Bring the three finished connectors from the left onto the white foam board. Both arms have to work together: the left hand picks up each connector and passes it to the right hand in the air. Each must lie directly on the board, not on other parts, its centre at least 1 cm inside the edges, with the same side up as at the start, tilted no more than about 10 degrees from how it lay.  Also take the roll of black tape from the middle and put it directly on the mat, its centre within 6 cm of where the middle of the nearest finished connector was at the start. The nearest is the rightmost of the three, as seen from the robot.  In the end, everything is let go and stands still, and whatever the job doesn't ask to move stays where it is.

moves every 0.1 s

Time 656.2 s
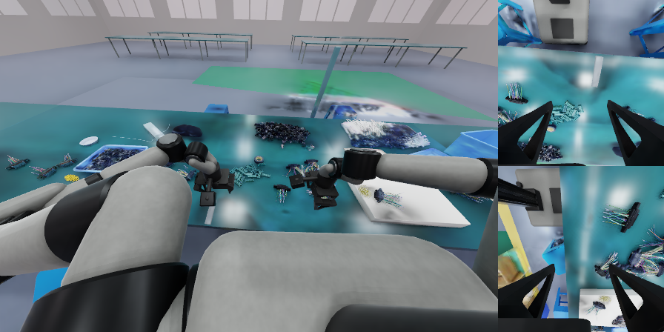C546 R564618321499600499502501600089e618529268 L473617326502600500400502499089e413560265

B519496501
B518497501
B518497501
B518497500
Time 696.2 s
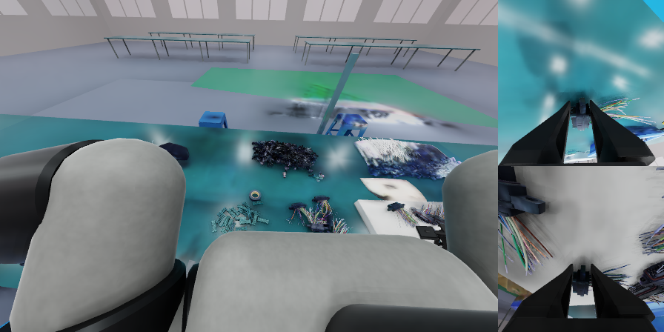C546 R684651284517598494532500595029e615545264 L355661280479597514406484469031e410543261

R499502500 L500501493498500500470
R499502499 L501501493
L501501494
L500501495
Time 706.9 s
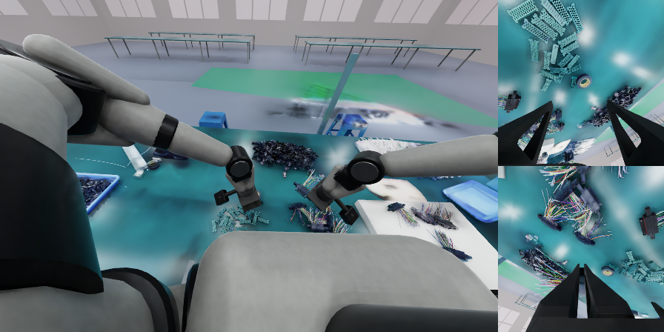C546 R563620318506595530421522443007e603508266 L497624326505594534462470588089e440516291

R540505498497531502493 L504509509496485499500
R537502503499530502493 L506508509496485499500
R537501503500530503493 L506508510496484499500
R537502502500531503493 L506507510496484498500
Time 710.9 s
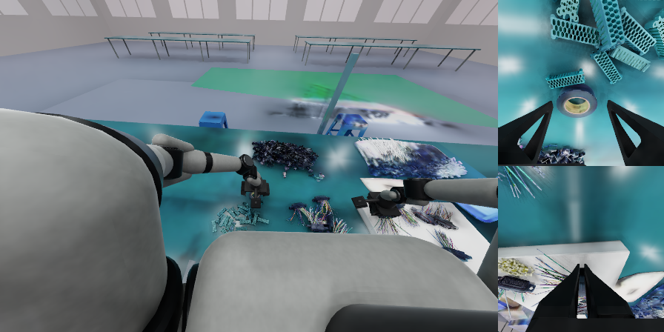C546 R638649317518598497510502599008e613529265 L506659346499600509400499501089e450554302

R499514500 L503508499
R499510501 L502505500
R500505501501499500523 L502502500500500499460
R499503501501499500523 L502500500500500499460
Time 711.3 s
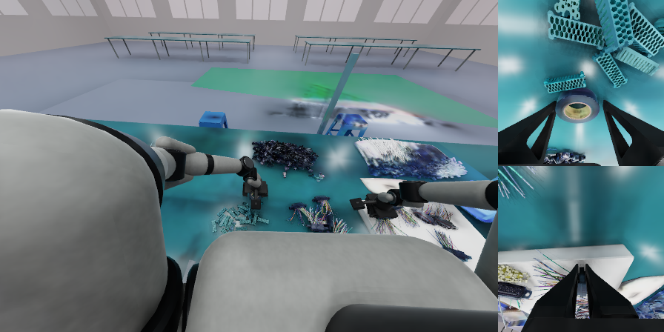C546 R638652317518598497510501599012e613532267 L507661346499600509400499501075e451555302

R500501500500499500518 L502500500500500499460
L502500500500500499460
L502500500500500499460
L502500500500500499460
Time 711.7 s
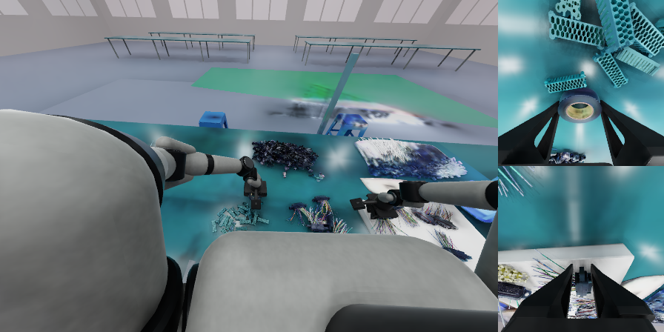C546 R638652317518598497510501599029e613532267 L507661346499600509400499501063e451555302

hold
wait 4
R498493500 L501490500
R497485501 L500481499
R495471502 L493467498
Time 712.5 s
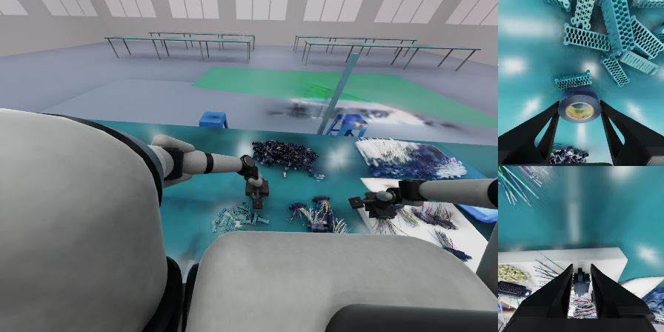C546 R636650318517599498508501600029e613531267 L509658345502600508400502502063e450554302

R498461500 L481459500
R492456500501501499540 L458470495501499503490
R483456501501501499540 L442485490
R470463500500501499540 L432496485e461483475
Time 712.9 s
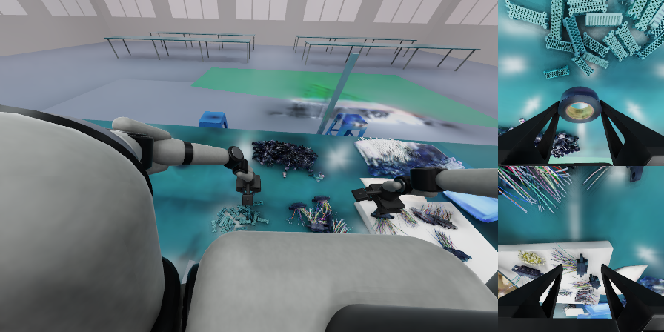C546 R629633319517598498507501600069e612519259 L495646342501599510400501502063e438542297

R463470501501501499527 L432499484e463486473
R463478500501501500515 L436499483
R469482498 L438500482
R479486497 L437500480
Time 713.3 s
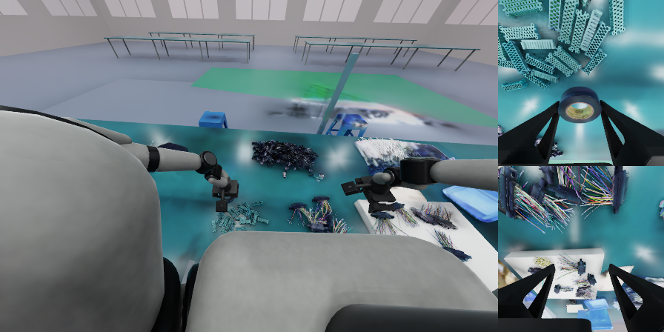C546 R615625320518598499507500600089e611514255 L471647336501600509400501502063e427537287

R484490497 L437497485
R493494497 L437497484
R498498497 L437498482
R501500497 L437498482e483491474
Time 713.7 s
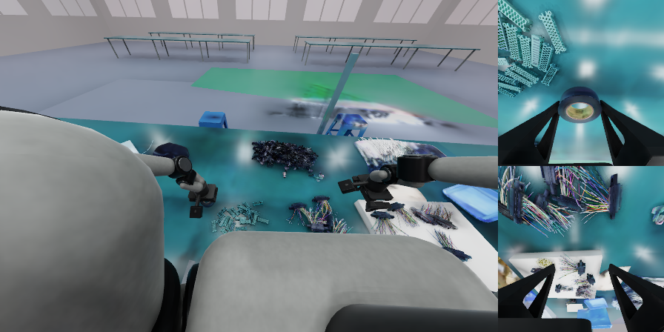C546 R612623320518598499507499600089e611513255 L448646330501599510400501503063e420531278

R501500496 L435498483e485493475
R500500496 L436499481
R501500497 L438501476
R500500498 L437500479
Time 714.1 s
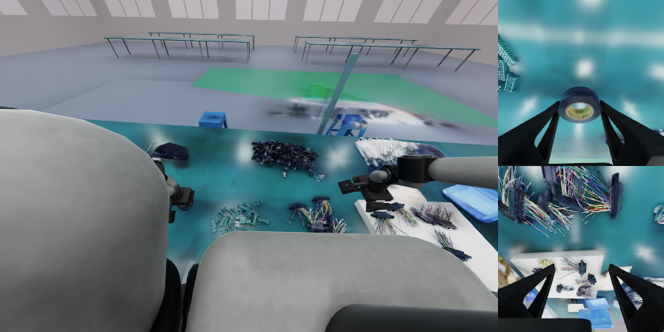C546 R612623319518598499508500600089e611513254 L424646325501599511400501503063e415529270

L438500479
L439504479
L440507480
L460519487
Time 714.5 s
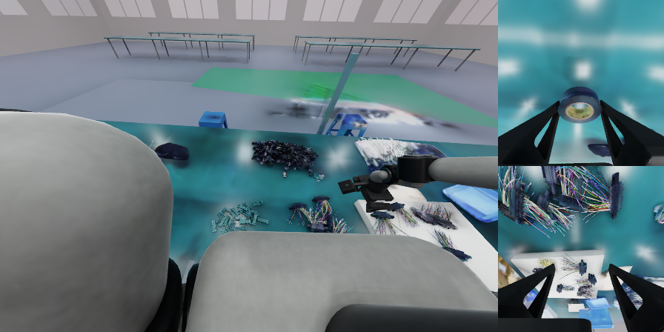C546 R612623319518598499508500600089e611513254 L401648318500599510400500502063e414531268

L479528493
L497530496e499526506
L504526500e499524504
L501519496
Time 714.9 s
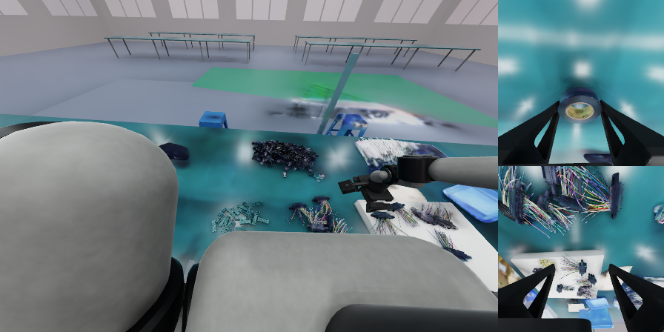C546 R612623319518598499508500600089e611513254 L399659317501599510400500502063e414539270

L498513495
L496505499500500501527
L496501503500500501527
L497501503500500501524
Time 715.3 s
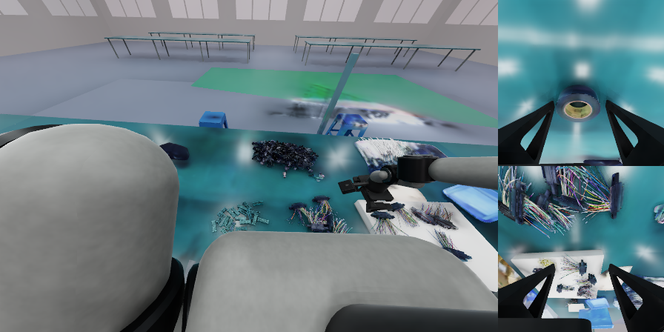C546 R612623319518598499508500600089e611513254 L398661316501600510400501502084e414541271

L499500500500500501506
L498500499
L497499499
L498499499
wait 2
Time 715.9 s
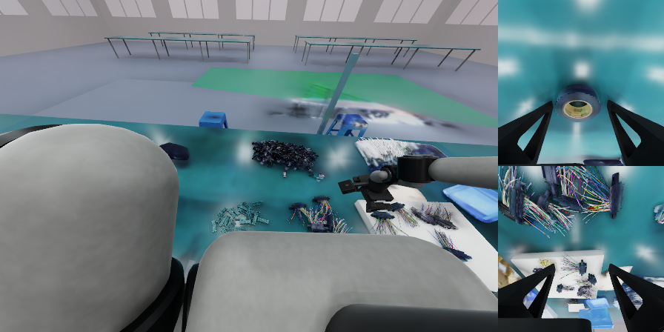C546 R612623319518598499508500600089e611513254 L398661317500600510400500502089e414542271

hold
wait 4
L500490500
L500481500
L498464502
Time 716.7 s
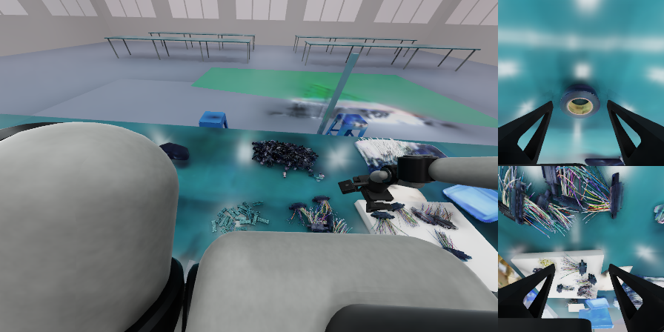C546 R612623319518598499508500600089e611513254 L399657315500600508400500502089e413538269

L496453504
L496450504
L496453504
L498465502
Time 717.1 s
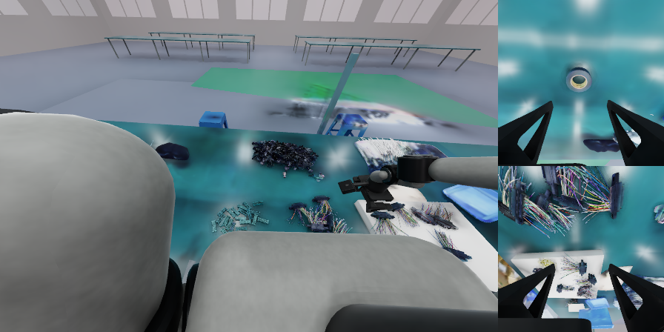C546 R612623319518598499508500600089e611513254 L398639316500600509400500502089e412526263

L498474502
L500486501
L501495501
L502499500
